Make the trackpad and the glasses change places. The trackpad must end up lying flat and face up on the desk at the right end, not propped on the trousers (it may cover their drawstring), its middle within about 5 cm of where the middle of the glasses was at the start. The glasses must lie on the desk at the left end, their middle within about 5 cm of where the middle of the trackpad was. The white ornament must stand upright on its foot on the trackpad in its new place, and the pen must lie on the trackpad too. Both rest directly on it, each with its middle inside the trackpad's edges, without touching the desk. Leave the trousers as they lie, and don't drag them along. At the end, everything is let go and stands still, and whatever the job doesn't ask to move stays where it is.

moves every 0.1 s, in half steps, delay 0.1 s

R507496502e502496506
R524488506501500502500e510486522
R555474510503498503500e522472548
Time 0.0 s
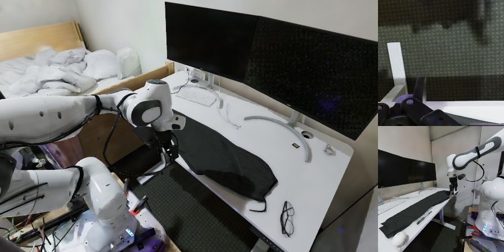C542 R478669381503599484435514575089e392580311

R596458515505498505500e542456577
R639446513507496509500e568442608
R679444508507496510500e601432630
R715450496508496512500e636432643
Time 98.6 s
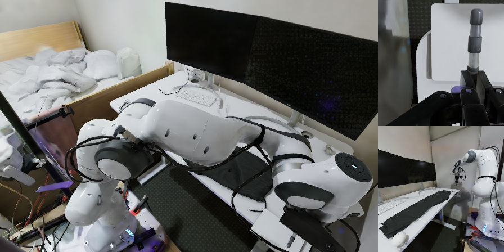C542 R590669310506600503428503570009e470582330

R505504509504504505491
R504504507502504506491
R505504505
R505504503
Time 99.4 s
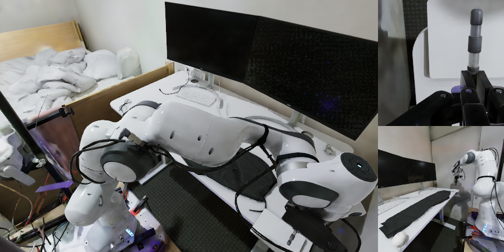C542 R591670311504600504430500571009e472583330

hold
hold
R496500499
R496500499
R496500499
R496500499
R495500497
R495500497
R495500497
R495500497
R496500499
R496500499
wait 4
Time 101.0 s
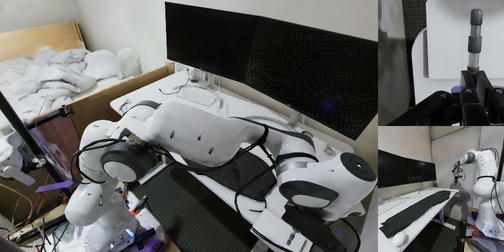C542 R591670311503600504430500571009e472583330

hold
hold
hold
hold
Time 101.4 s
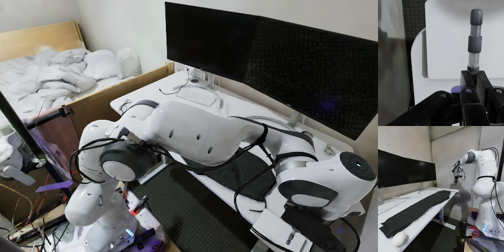C542 R590670311503600504430500571009e472583330

R502528499
R502556501
R502582501
R504598501
R508598500
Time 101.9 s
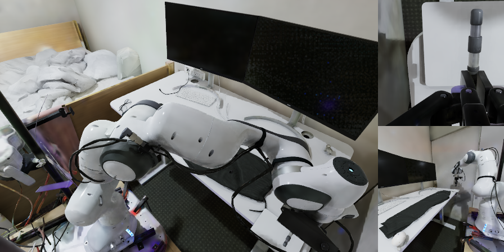C542 R589678312503600503430500571009e473584330

R510594499
R512574499
R514556498
R514534498
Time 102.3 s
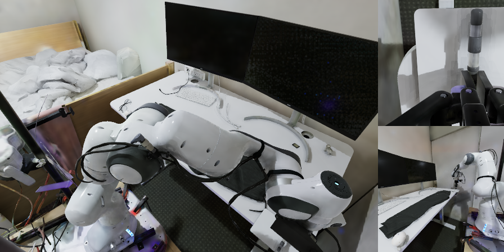C542 R589690312503600503430500571009e475585330

R515518500
R515510500
R513508501
R512508499502498499519
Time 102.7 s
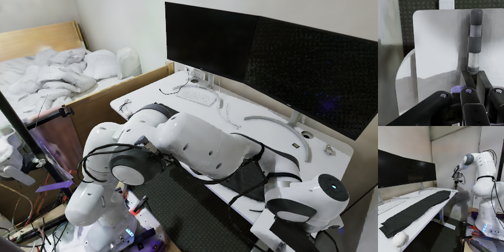C542 R589691312503600503430500571009e476586330

R512508499502498499519
R512508499502498499518
R512506499502498499509
R512504499
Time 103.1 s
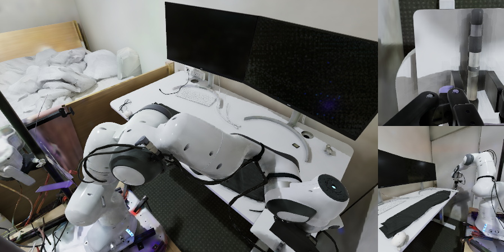C542 R590692311503600503430500571028e476586330

R510502499
R506500500
hold
hold
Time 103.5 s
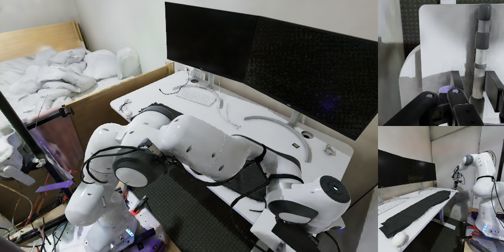C542 R591693311504600503429500571028e477587329

R496498501
R496498501
R494472502500504500500
R492444502501508502500
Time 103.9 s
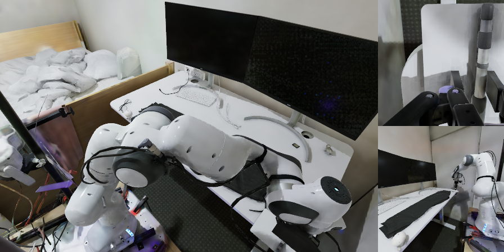C542 R592692311504600504429500571028e477587329

R484442502502524501500
R475448501503540503500
R469466500505552503505
R465482500504556505505
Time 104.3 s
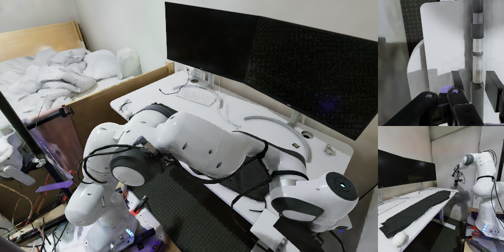C542 R592685311505600505440499580029e476586329

R460492499504560505506
R457496502504560505500
R455496504504560505500
R457494504503560503500
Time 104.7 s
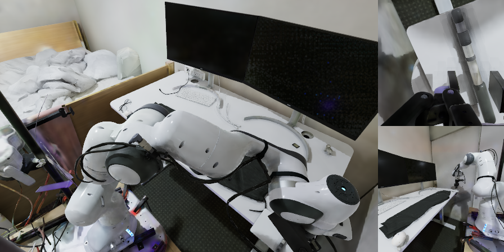C542 R589685310504600507464495593035e474585330

R457492504503560503505
R459492503502560501505
R461494503502562501505
R463494502502562501500
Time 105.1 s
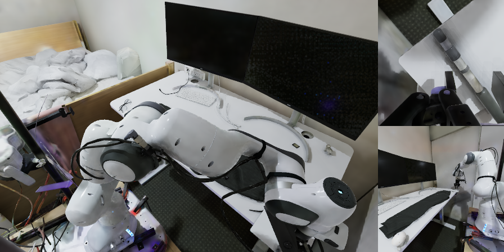C542 R586685310504600508492492599040e472583330

R463496502502562501500
R463496502502560501500
R461496503501560502500
R462496504501562502500
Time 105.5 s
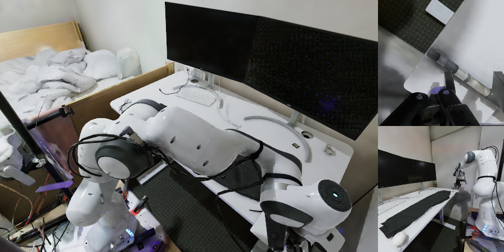C542 R584685309505599509521490597042e470582331

R462494504502562501507
R462496504502562499507
R461498503502560499507
R459502503502560501500
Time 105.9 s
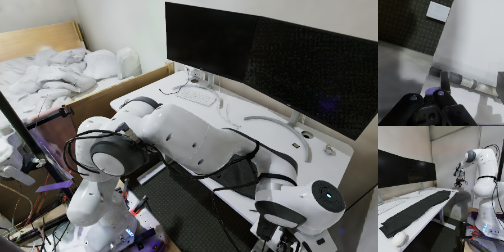C542 R581686309507599509548489587049e468580332

R462510504502548501500
R468514505502536499500
R473516506500524500500
R476516505500520500500
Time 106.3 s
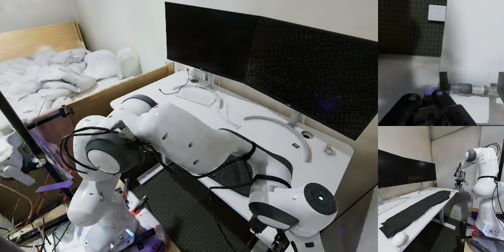C542 R579688308507599509564488576051e466579332

R479516506499516498500
R481516505499516498500
R480514503498514499500
R480508503498510501500
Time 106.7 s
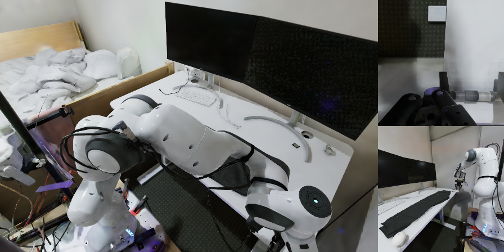C542 R578690308508599509567488573051e466579332

R483504505498508501500
R485500504498506499500
R487500504498506499500
R485500504498506499500
